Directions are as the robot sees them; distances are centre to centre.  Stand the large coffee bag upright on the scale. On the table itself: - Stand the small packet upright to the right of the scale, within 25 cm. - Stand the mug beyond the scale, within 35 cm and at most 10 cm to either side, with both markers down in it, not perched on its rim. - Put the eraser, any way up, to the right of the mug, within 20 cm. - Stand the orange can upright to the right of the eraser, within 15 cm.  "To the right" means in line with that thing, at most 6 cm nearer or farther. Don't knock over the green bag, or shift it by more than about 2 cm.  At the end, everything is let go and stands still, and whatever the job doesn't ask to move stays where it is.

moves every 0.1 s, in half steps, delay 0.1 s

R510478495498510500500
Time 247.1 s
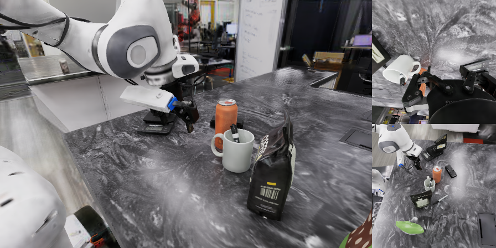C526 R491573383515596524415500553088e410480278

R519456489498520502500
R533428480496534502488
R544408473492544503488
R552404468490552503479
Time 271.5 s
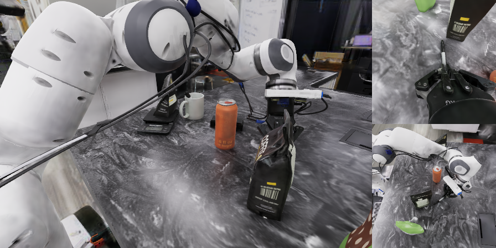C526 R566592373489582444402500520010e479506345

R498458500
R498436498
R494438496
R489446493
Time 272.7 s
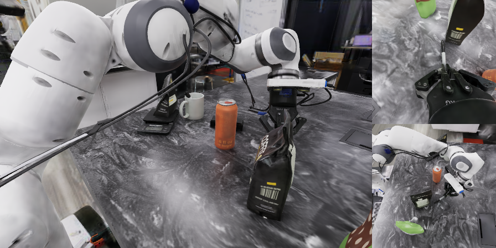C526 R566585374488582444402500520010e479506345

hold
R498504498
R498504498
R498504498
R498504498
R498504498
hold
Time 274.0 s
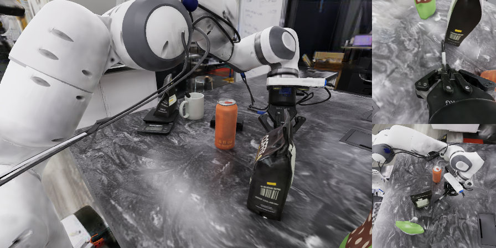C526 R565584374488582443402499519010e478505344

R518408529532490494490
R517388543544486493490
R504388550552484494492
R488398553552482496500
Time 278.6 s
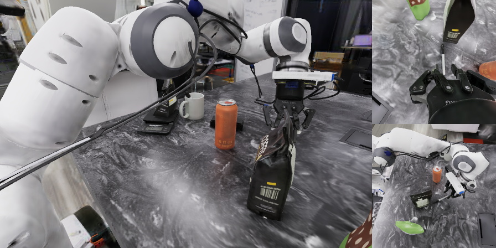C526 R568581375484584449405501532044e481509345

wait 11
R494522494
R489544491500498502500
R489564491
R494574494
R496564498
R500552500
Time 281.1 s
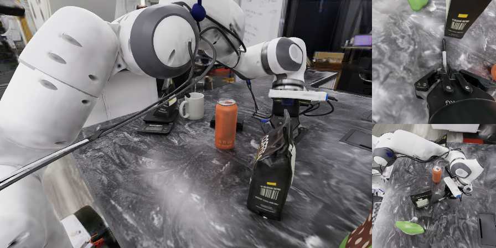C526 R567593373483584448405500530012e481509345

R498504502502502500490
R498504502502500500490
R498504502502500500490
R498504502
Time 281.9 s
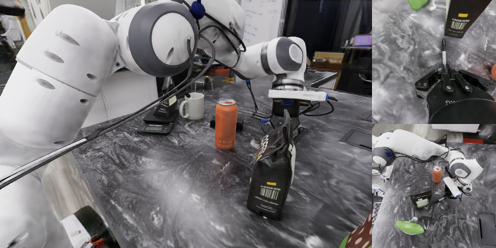C526 R567593374484585449405500530010e481508344

R498478502
R498456502
R500434500
R500438498
R500450496
R500466496
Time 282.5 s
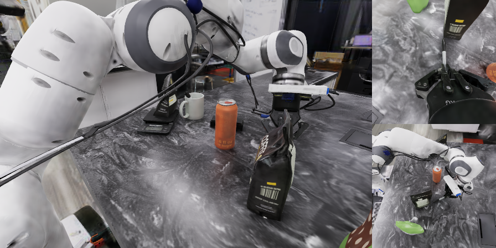C526 R567588374485585450405501531010e480506343

R500478496
R500482496
R500482496
R502484500
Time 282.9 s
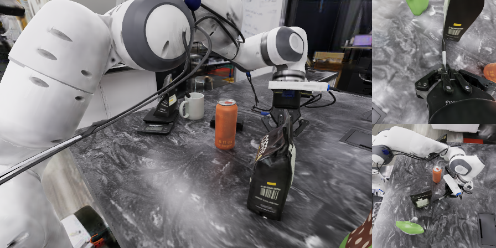C526 R566586374484585450405501531010e479505343

R506488502
R506496502
R506502502
R506506502
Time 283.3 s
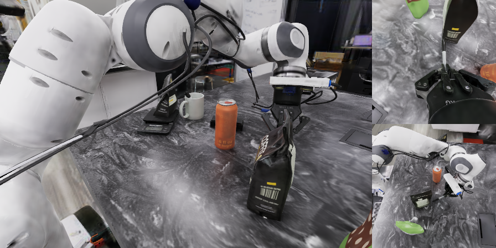C526 R566584374484585450405500531010e480506343

R504506500
R504504500
hold
hold
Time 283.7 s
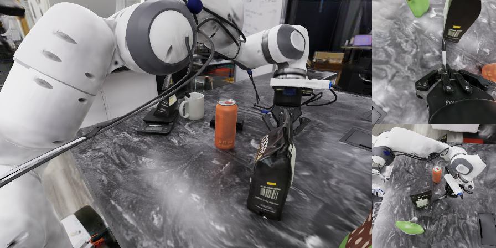C526 R567585374483585449405500531010e480507344

R500496498
R498496498
hold
R496498500
R496498500
R496498500
R496498500
R496498500
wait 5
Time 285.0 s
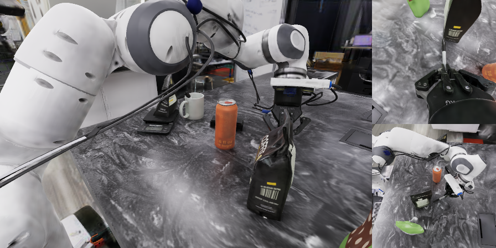C526 R567585374484585449405500530010e480507344

R502470506508498497490
R507444514516494497490
R510412529529488492490
R509392543541482491490
R500396554547480490490
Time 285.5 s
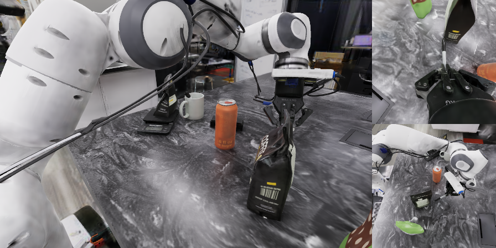C526 R568576376488588454404500527010e478503342

R486410555549480490490
R468432559550480492490
R456450561548480494490
R447462564548480494490
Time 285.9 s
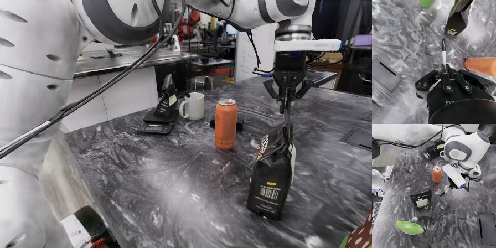C526 R567560385496597475401500517010e471493335

R443468564548480494490
R437472565550480496490
R435474563550480496490
R432476561550480498490
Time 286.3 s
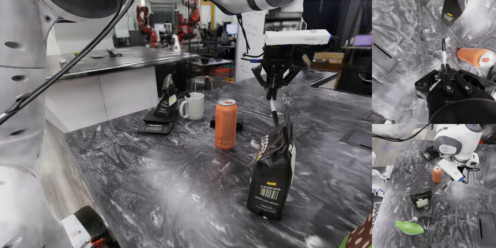C526 R560553395499600498400499507010e462485329

R432478561550480498490
R431480563550480498490
R433482563550480498490
R433484563548482500490
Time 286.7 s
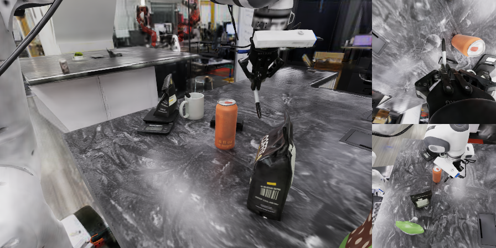C526 R550549406497597522400498495010e454480322

R435484563546482501490
R437486563546484501490
R437486563544484501490
R439486563542486503490
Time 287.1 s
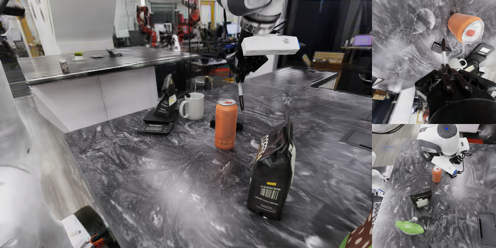C526 R540545417491589544401498484010e448477319

R439486563540486503490
R441488565538488503490
R441488567536488503490
R441490569534490503490
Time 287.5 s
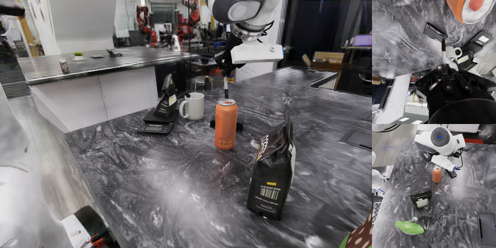C526 R530542427482578560403498475010e444476317

R441492569532490504490
R443492568522494502490
R443494568512500499490
R443494570506502498490
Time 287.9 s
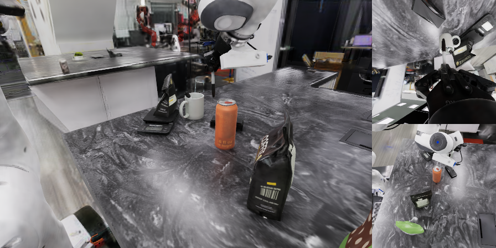C526 R520539437475568569405498468010e443476318

R443492572504504498490
R462496551502506500490
R469498544500508500490
R477498538500510502490
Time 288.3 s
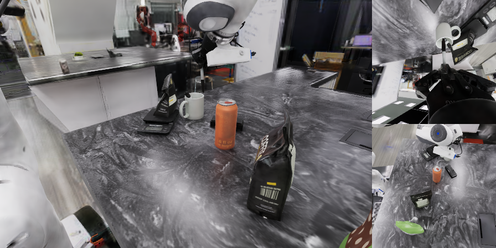C526 R511538446475567570406500466010e441476319

R477500538500510502490
R481500536500508500490
R484502533500508500490
R488504529500508500490
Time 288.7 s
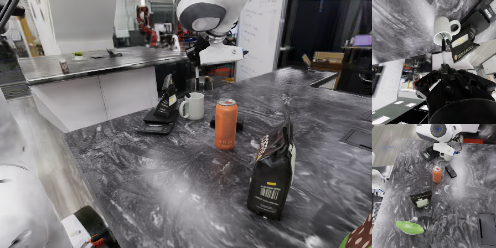C526 R507537451475567570406500466010e441476320

R492504527500508500490
R494506525500508500490
R496508524500508502490
R496508524500508502490
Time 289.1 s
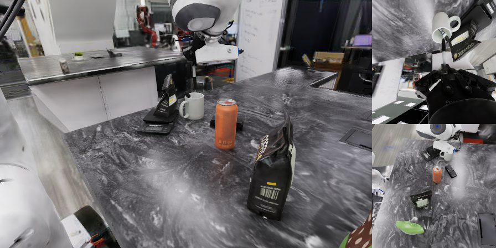C526 R504537453475566570406500466010e440476320

R498510522500508502490
R501510520500508500490
R505510518500508500490
R507510516500508502490
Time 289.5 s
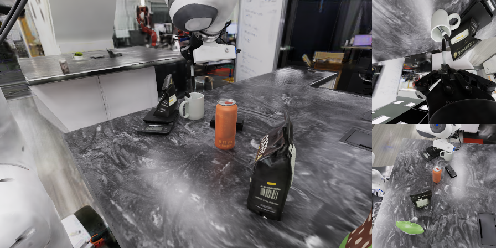C526 R503537455475566571406501466010e440476320

R507510514500508502490
R509512511500508502490
R509512511500508502490
R507510512
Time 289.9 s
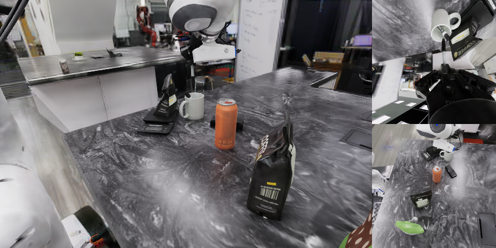C526 R503537455476566571405501468010e440476321

R505506508
R502502504
hold
R502496498
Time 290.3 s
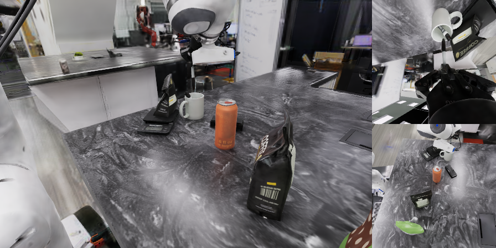C526 R503538457477566571405500470010e441476321

R502496498
hold
hold
hold
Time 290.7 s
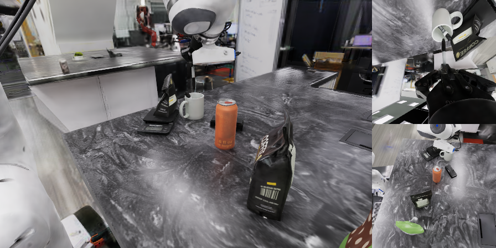C526 R504538457477566571405500470010e441476321

hold
R500518496
R499540492
R501566488
R505586486
R505570490
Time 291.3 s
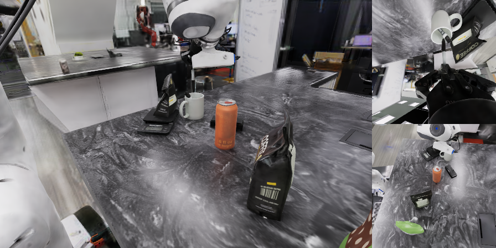C526 R504543456477566572404498471010e441476322

R505566490
R503558492
R503554492500496496490
R501542492500496496490
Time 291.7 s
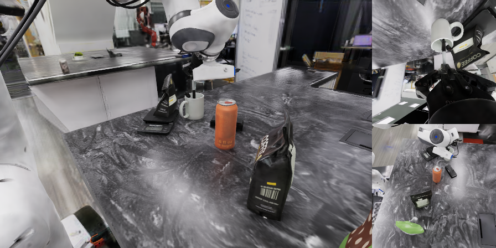C526 R504552454477566571404498471010e442477323

R504538494
R504534494
R504534494
R504532494
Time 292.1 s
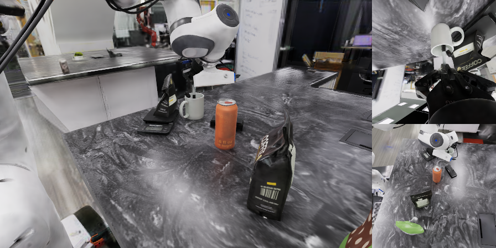C526 R504556454476566571405498470010e443477324

R504528496
R504528496
R502528496
R502528496
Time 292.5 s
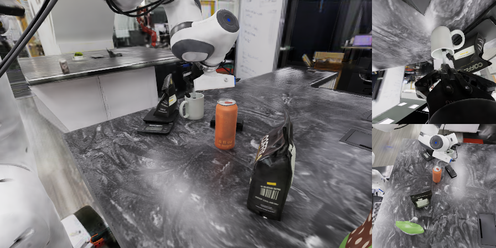C526 R505559453476566571405498470010e444477324

R502524496502498496530
R502518496502498496530
R502514498502498496529
R502512498500498496520
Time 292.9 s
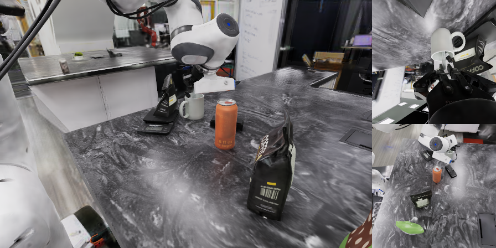C526 R505561453476566571405498470024e444478324

R502512498500498496511
R500512498
R500510498
R500508498
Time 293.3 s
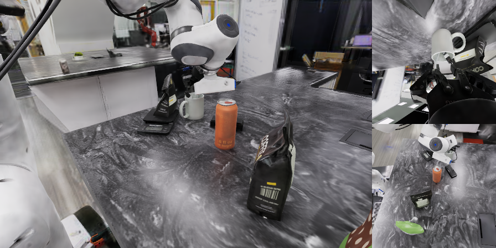C526 R505562453477566571405499470040e444478325

R500504500
hold
hold
hold
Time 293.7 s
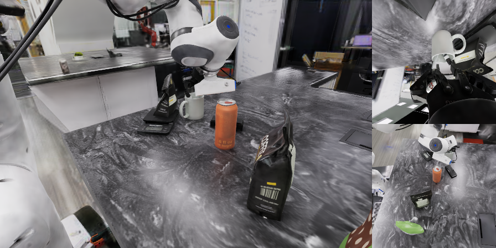C526 R505562453477566571405500469040e444478324

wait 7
R500470500
R500442500
R494410498488506495500
R486386497473512494500
R467384494461516493511
R455390493455520491511
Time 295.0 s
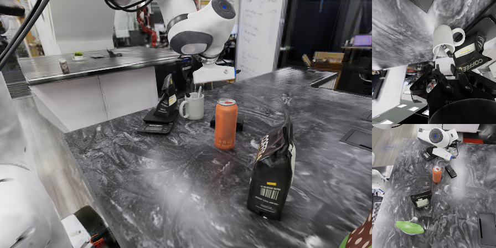C526 R505552454482571568404501473041e441477323

R447412492453522493516
R445432490451524494508
R443452490450526496512
R443466492450526496505
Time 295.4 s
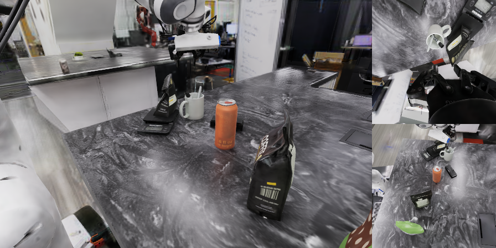C526 R496538454491585552402502481060e436475320

R439484494448528498500
R440498500448528498500
R466506503462522499500
R481520507466520499500
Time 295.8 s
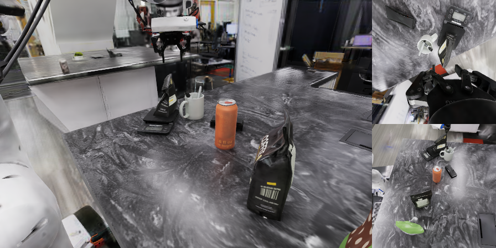C526 R483535454497595532400500491064e435476322

R492530503468520498500
R494534500468520498500
R496524500474516498500
R502520500478514498500
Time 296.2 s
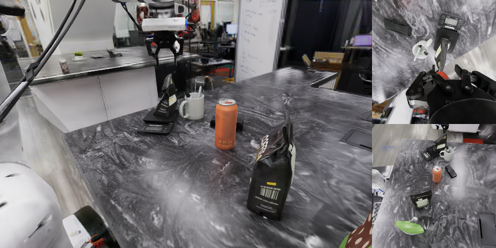C526 R478540455499598520400499498064e438477328

R508516495482512497500
R512516493484512497500
R514514493484512497500
R511514491484510497500
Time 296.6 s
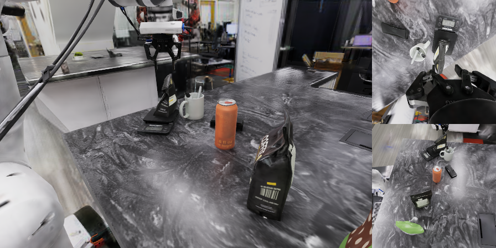C526 R476543455498599514400498501064e440479331

R512512493484510495500
R512512493484510495500
R514508493486510495500
R514502493490508497500
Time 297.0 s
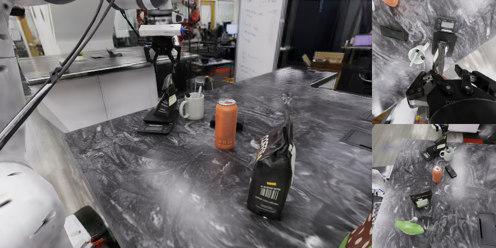C526 R475546455498599510400498503064e441480334

R515496491492508497500
R517494491492508495500
R517492489492508495500
R517494489492508495500
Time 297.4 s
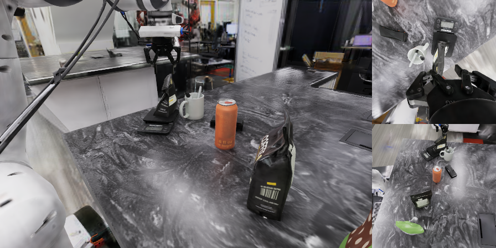C526 R475547455498600509400498504064e441480335

R514494493494506496500
R508498497
R506500500
hold
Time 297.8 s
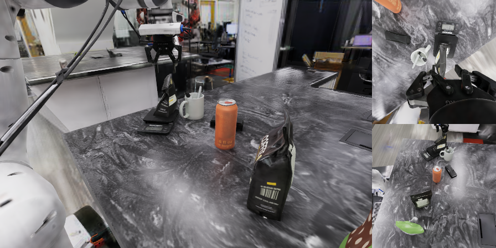C526 R477546454501600506400500506064e442481335

hold
hold
hold
hold
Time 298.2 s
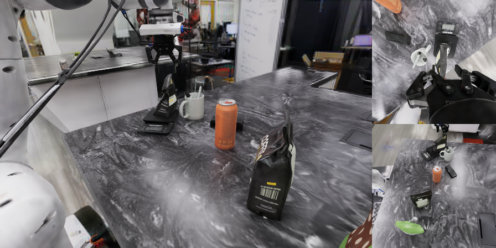C526 R477546455501600506400500507064e442481336

R500524496
R500550494
R500574494
R500586498
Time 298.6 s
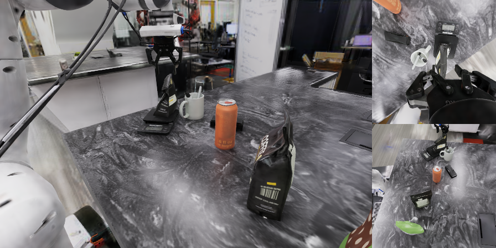C526 R477549454500600505400500507064e442481336

R500568498
R500552498
R502540496
R502526496504500498460
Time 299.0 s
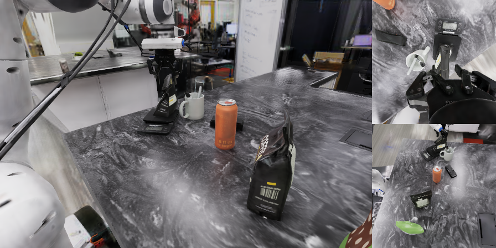C526 R477558455499600504400499506064e443482337

R502520496504500498460
R504512498504500498460
R504510498506500498460
R504510498506500498460
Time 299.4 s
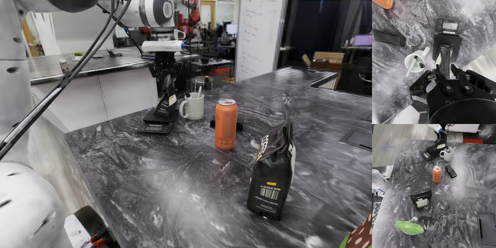C526 R477560454499600503400499506038e443482337

R504510498504500498467
R502510494502500498476
R499510492502500498482
R501510492502500498482
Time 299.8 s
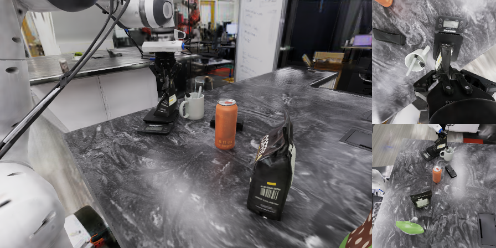C526 R477560455500600505400499506019e443482337

R501510492500500498482
R501510492
R501510492
R502510494
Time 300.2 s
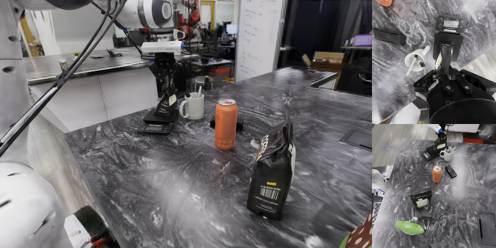C526 R477560455501600506400500506019e442481336

R502510494
R502496494
R501484492
R502462494
R502440494
R502440494
R502448494
R500462496
R500474496
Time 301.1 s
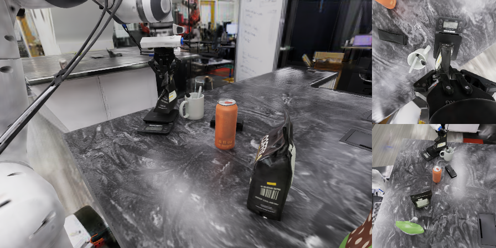C526 R477556454501600507400501507019e442481335

R500478496
R500478498
R502480500
R502486502
